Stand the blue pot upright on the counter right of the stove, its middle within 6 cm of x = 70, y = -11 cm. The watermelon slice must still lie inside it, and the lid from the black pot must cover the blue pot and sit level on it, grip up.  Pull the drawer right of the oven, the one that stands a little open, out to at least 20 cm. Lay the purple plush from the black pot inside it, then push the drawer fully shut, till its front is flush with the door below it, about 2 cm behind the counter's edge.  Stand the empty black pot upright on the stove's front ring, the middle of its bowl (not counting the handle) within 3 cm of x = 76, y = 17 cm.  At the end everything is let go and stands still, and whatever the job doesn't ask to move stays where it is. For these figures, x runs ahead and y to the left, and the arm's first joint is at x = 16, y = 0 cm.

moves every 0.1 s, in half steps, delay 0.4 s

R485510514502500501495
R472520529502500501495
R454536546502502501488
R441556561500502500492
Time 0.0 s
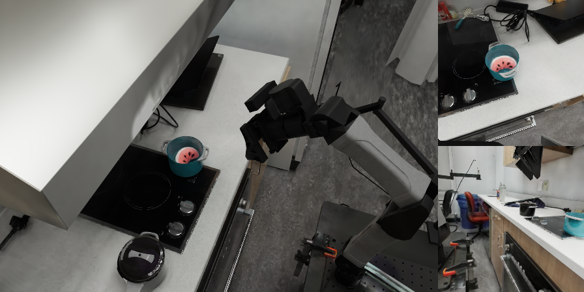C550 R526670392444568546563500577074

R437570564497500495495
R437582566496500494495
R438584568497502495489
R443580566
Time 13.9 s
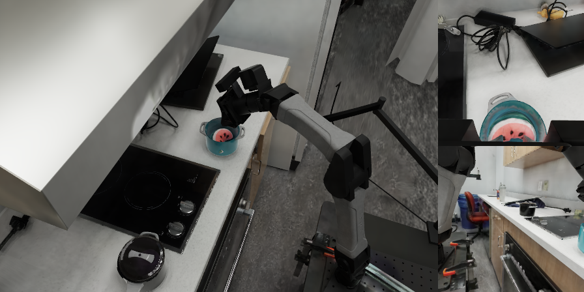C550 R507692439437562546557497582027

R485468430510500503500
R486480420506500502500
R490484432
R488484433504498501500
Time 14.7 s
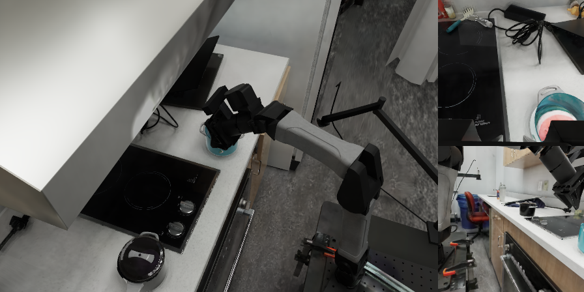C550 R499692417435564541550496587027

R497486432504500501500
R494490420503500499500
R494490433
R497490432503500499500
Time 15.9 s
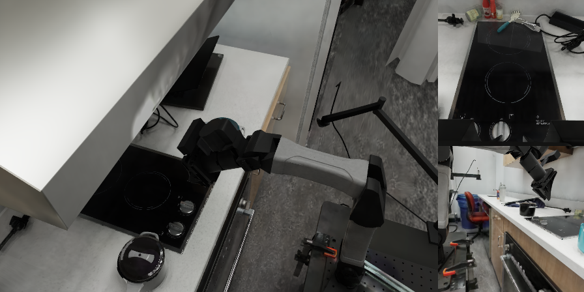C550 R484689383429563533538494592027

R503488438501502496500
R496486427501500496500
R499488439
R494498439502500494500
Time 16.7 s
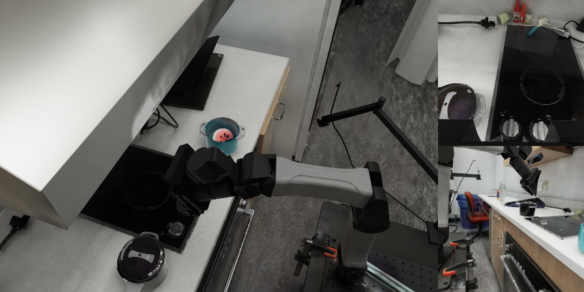C550 R478685359426561528531495595027

R498514449502502488500
R494512448504502489500
R496514446502500488500
R505518466502502488500
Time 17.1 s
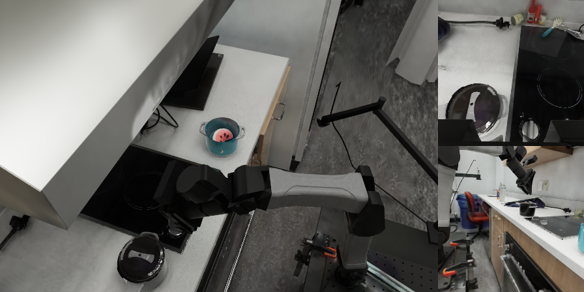C550 R474685348426562525527495596027

R509518478504502489504
R509518484504504489500
R506516481503502490500
R507516479503502490500
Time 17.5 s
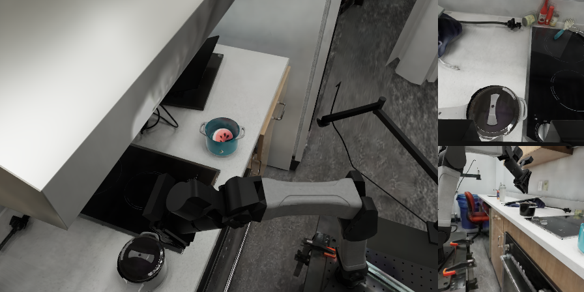C550 R470684339425563522525495597027

R510516482503502490500
R509516484503502490500
R507514485503502490500
R507516485503502490500
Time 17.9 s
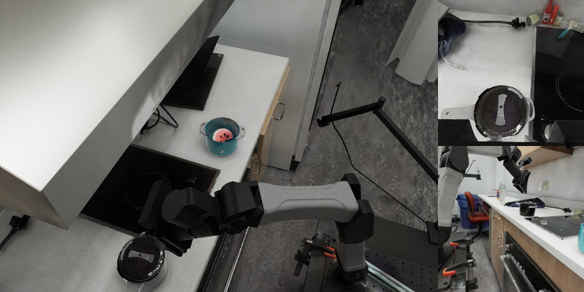C550 R469684335426563522524494597030

R509516490505502491500
R514518496505502491500
R515518500505502491500
R514518502503504490500
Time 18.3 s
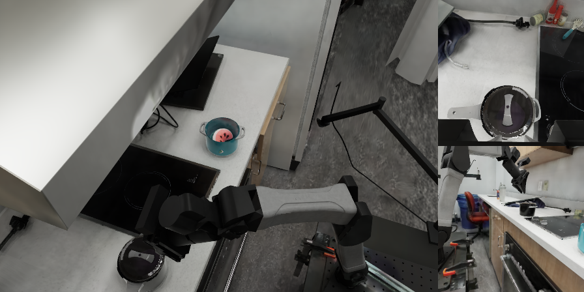C550 R468684332426563521523495597030

R514518502503504490500
R514518502503504490500
R512516502502502492500
R508512501502502494500
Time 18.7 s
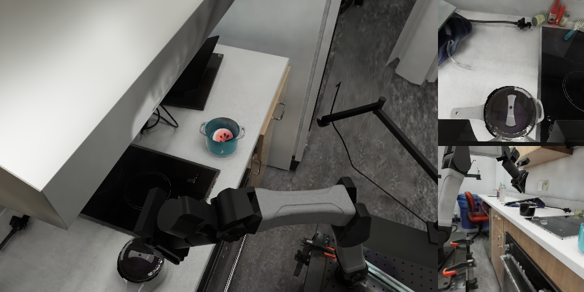C550 R468684331426563521523494597030

R504508499
R503506499
R500506500
hold
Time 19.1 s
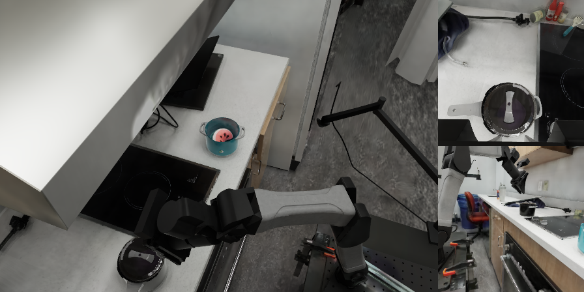C550 R469685331427565523524493597030

hold
hold
R475506505
R451514509
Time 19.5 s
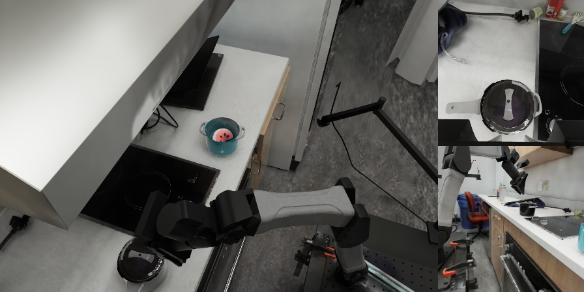C550 R470687331429566524524492597030

R430520515499502502500
R430520515500502500500
R446512523
R464510522500502500500
R479512520501502498500
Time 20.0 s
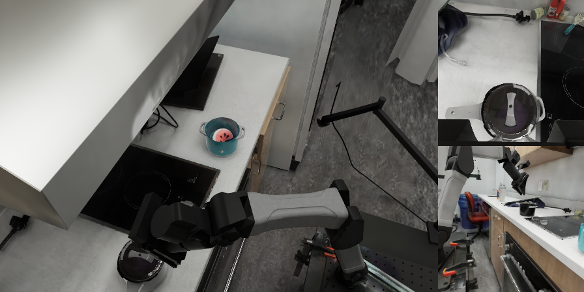C550 R465688331429566524524492597030

R484514516499500496500
R485514514
R491514516499500496500
R495514515
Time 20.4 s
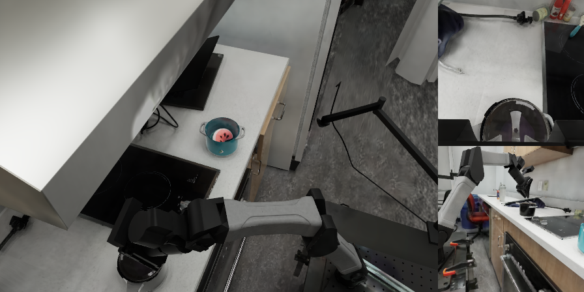C550 R457693332429566525526492596030

R493512515501500496500
R494512513
R492518512499500496500
R496514513
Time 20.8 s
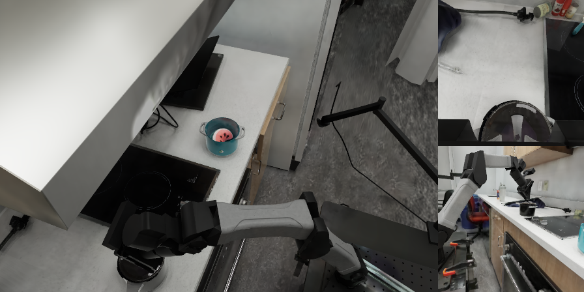C550 R455696332431568525526491596030

R496508513
R498502514
R498498514
R496496513
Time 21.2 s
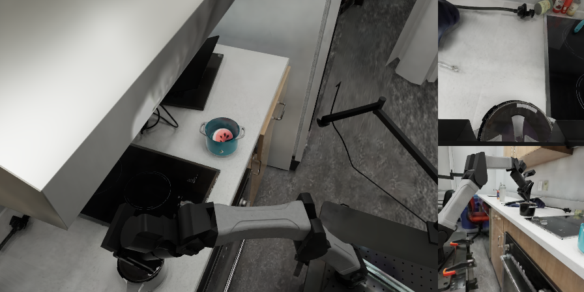C550 R454698332432569525526490596030

R498496514
R496496511
R498498506
hold
R500500494
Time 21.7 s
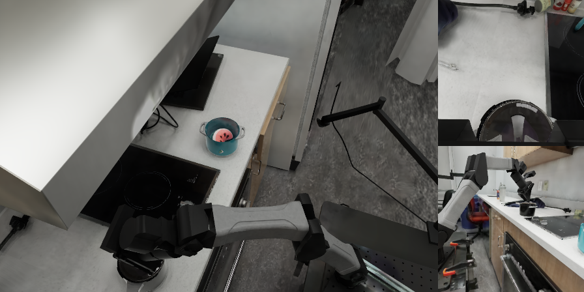C550 R454699332433569526526490596030

R500502494
R499502496
R499502496
hold
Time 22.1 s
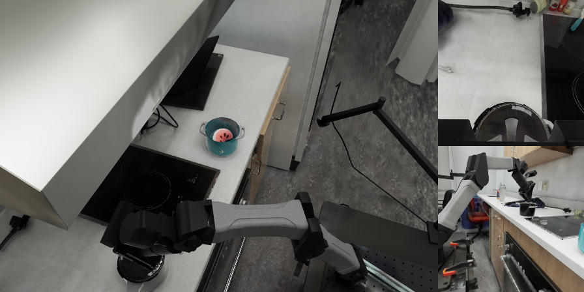C550 R454698334433569527527490596030

R501500498500500500470
R501500498500500500470
R501500498500500500483
R501500498500500500491
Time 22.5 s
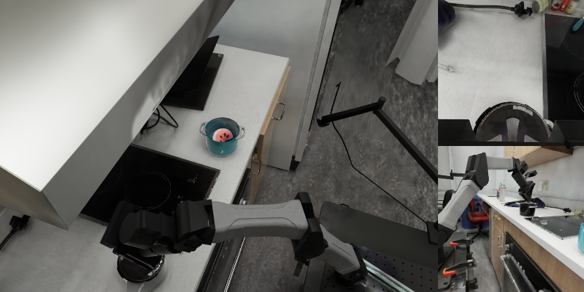C550 R454698334433569526526490596030

R501500498500500500491
R500500500500500500491
hold
hold
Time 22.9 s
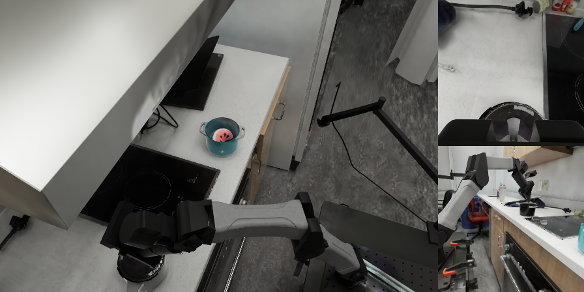C550 R454699334433570525526490596009

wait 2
R504476499501500504491
R510452501499500508491
R519424506500500515491
R525398514498502520491
R538402538498504520491
R549402562498508520491
R558414588498510518491
R536428572500510519491
R527446567500508519491
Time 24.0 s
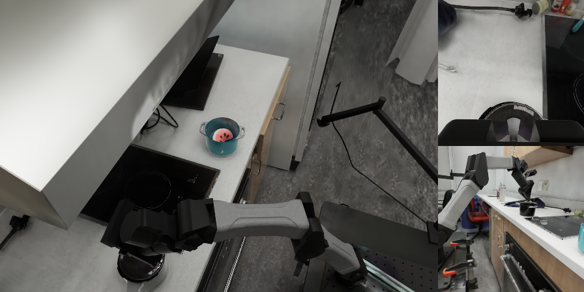C550 R454696334432569525526491596009

R524458562501506517491
R534464572500506515491
R525452565500506519491
R527442572501508521491
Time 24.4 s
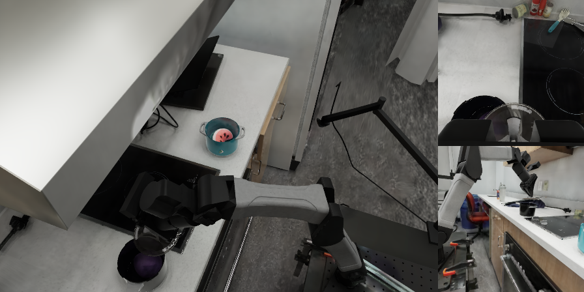C550 R463689346433568529532492594009

R528440570501508521491
R535444574501508521491
R528450564502506520491
R531454567503506518491
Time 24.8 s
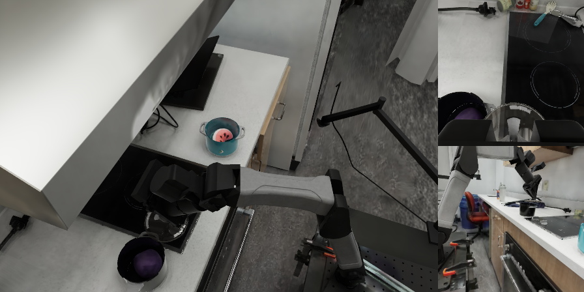C550 R468692356435570531536491593009

R529454566503506518491
R534456576503506518491
R530454564505506518491
R532452565505506518491
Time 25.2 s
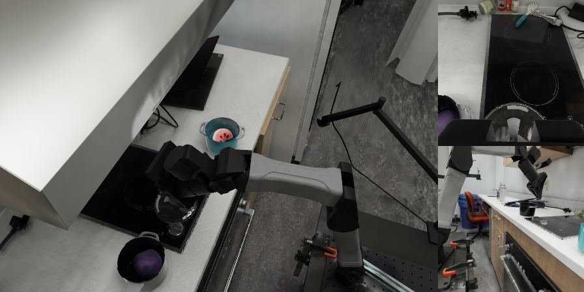C550 R473690367436569534541493591009

R532452563505506518491
R536454572505506518491
R532456565505506516491
R534456565507506517491
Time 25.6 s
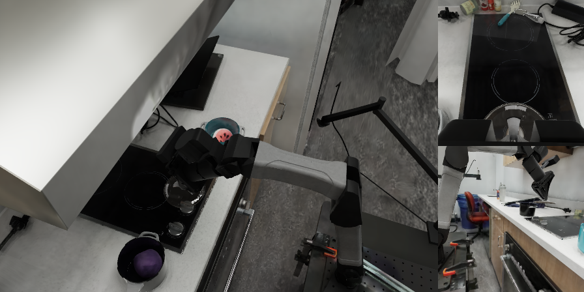C550 R478690379438569537545493589009

R532456563507504517491
R538456571508506515491
R532456563508506515491
R532456563508506515491
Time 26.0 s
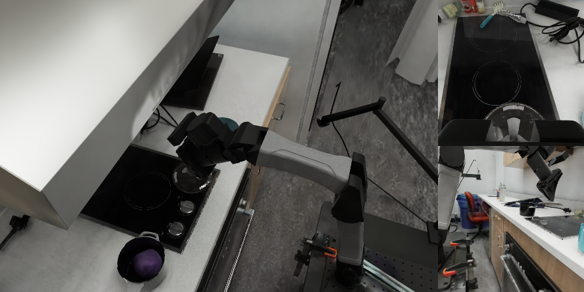C550 R483690390439569539550495587009

R530454564508504515491
R535454574508506515491
R527454566510506516491
R527456567510506514491
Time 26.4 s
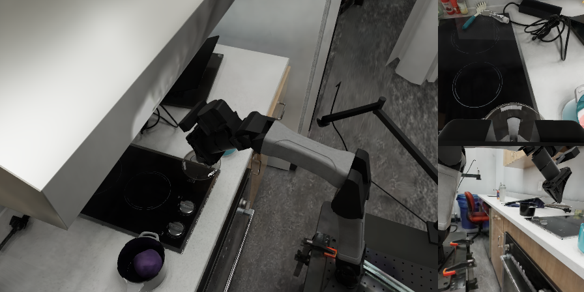C550 R489690401441569542554495584009

R522460570510504514491
R524462581508504513491
R520470569509504511491
R522490564504504506491
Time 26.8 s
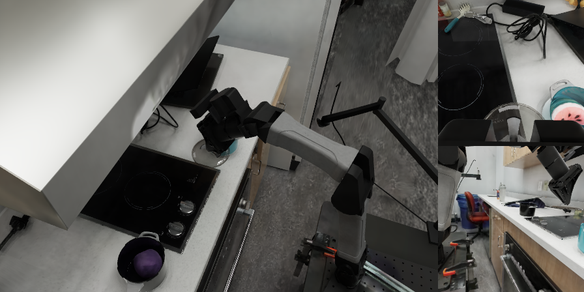C550 R496690411442569544558496581009

R518502550
R516504549
R520502548503500505491
R518498543503500505491
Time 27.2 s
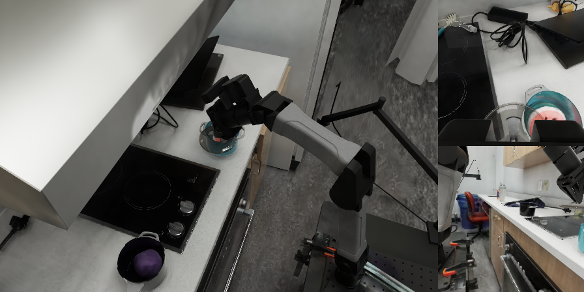C550 R502687422442566548561497579009

R510498535
R504496527505498504491
R503492524505498504491
R505492525505498504491
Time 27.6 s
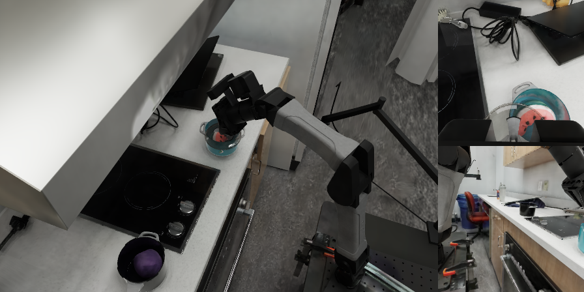C550 R505690427443568547562498578009

R507494525505500504491
R508494526
R507492523505500504491
R502492520505500504491
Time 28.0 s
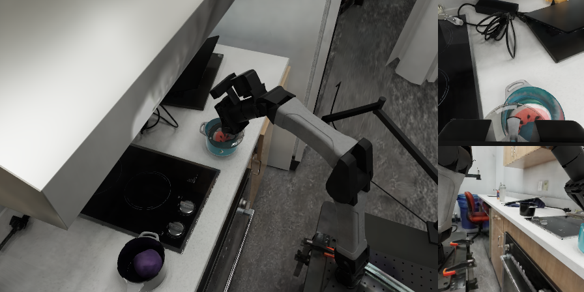C550 R507692430443569545561498579009

R501492517505500504491
R498488514504500506491
R498486514504500506491
R500486515504502506491
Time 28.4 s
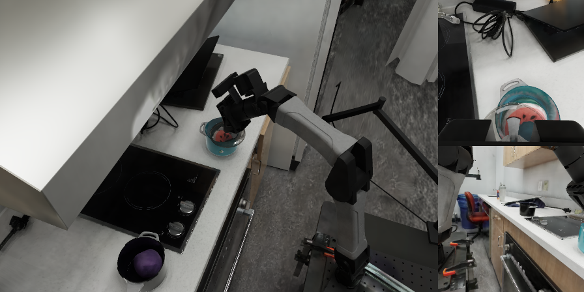C550 R508693432444569545561498579009

R500486515505502504491
R500486515505502504491
R497486510505500504491
R496490507
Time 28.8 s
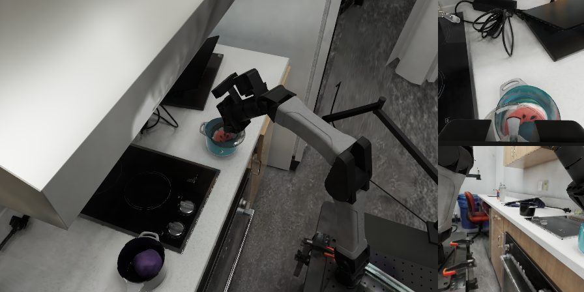C550 R508694432443569544561499579009

R496494505
R497494503
R497496503
hold
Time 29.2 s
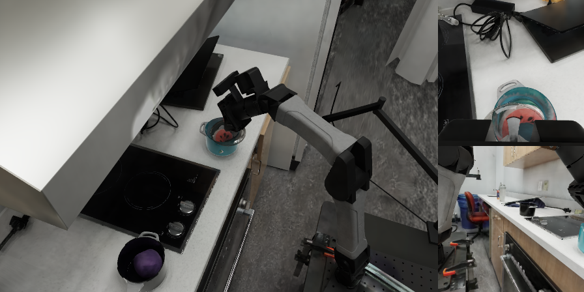C550 R509693433443569545561499579009

hold
hold
hold
hold
